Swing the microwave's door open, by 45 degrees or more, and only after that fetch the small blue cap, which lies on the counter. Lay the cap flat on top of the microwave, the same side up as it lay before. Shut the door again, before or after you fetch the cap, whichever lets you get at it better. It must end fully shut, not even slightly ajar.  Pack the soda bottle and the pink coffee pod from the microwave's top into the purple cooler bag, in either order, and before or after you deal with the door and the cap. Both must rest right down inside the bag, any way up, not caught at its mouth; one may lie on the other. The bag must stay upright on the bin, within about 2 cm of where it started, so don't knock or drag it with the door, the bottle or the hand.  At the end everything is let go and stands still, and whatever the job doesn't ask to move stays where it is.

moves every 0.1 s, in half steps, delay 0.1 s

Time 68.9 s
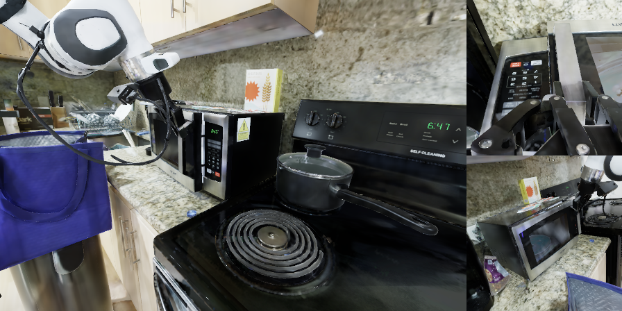C516 R463527390536587533432500573025e368435284

R535502535502482498490
R529502531502484498490
R523502525502486498490
R517502522502488500490
R512502518502490500490
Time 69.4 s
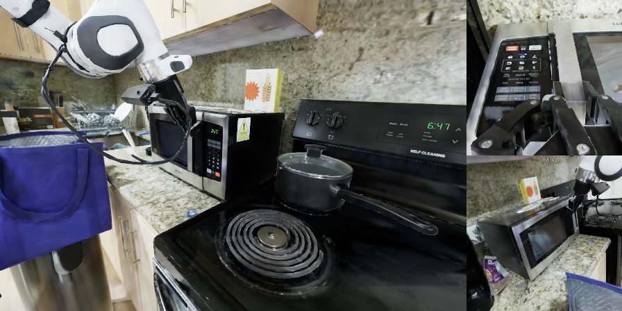C516 R468527394534587536427500568025e373437287

R506502512502492500490
R500500500500500500490
hold
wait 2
R500500500500500500523
R500500500500500500523
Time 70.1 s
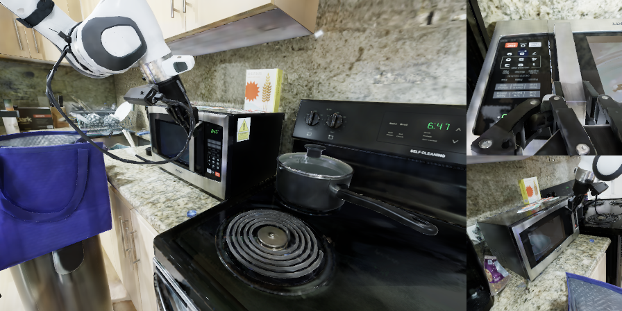C516 R469527395534587536426500568025e374437287

R500500500500500500523
R498498504500500500515
R492498508500498500506
R492498510
R492498510
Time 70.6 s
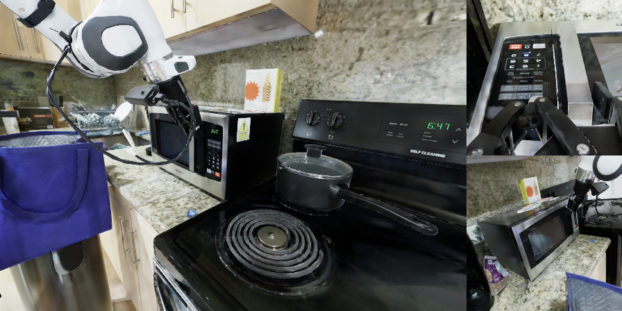C516 R469527394534587536427500568048e374437287

R494498508
R496498506
hold
hold
hold
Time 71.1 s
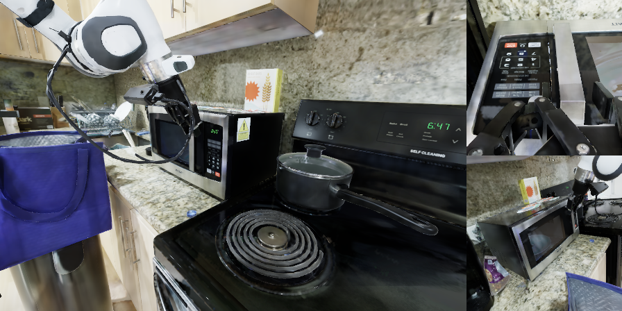C516 R468527395533587536426500568048e373437286

R481498476
R463494455
R455492445
R454504423498492500500
R460520407496486500500
R468530403496482500500
R482544402496478500500
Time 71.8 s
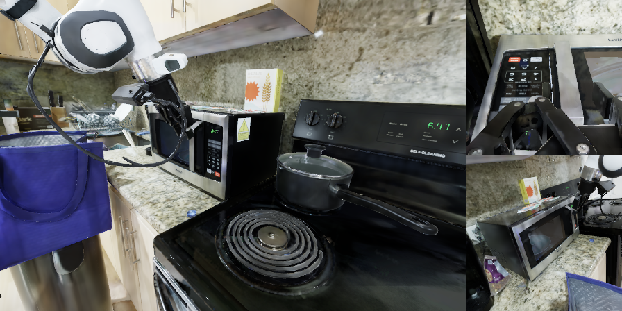C516 R464529385530588536424500565048e368435283

R492554408496476502500
R502560412496474502500
R508564416494472500500
R510566418494472500500
R510566422494472502500
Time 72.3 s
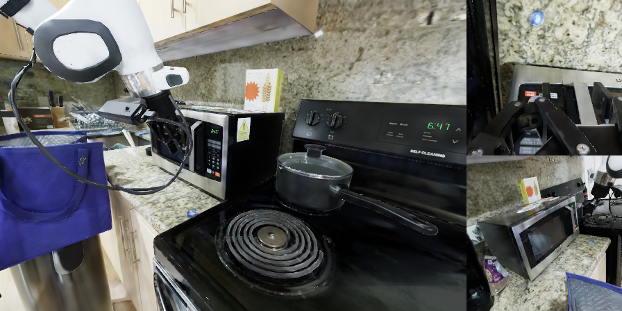C516 R465539370522591535415501553048e368435281

R510574432496472502500
R515578440496474504500
R515578448496476502500
R511562462496482502500
R510554484498488500500
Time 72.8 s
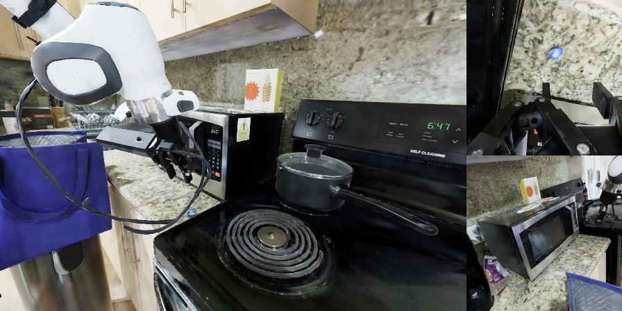C516 R468553359514593534408500540048e373436282

R510544502502492498500
R514538512504494498500
R518534514504496496500
R520530512
R520526512
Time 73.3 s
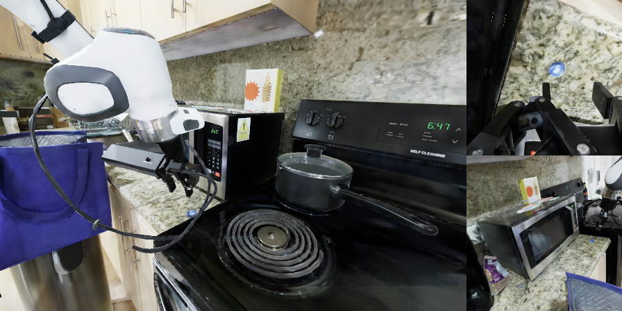C516 R468560360511594534407498536048e378437285

R518522510504500494500
R518520510504500494500
R518518508
R516518508
R514512506
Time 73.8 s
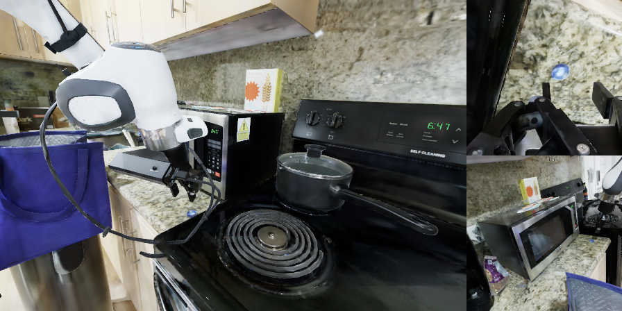C516 R469564361511593534407498536048e381439287

R512508504
R510502502
R510500500
R510498500
R510500500
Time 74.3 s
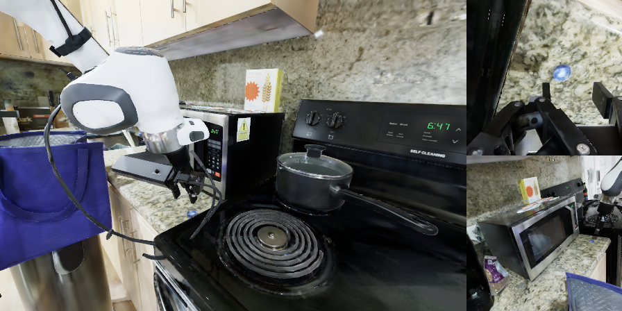C516 R470565362512593534407499536048e383439288

R506500498
R502502498
R500502496
R498502496
R498502494
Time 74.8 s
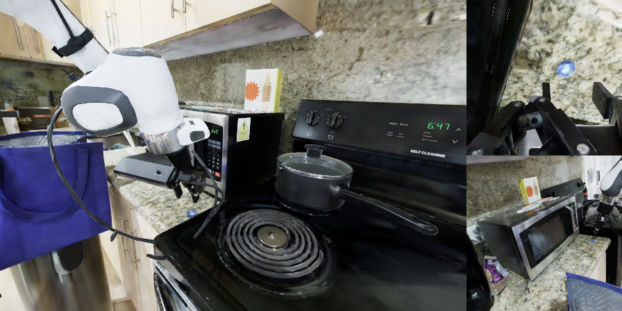C516 R471565363514593535407500536048e383439289

R498500494
R498500494
R498500496
hold
hold
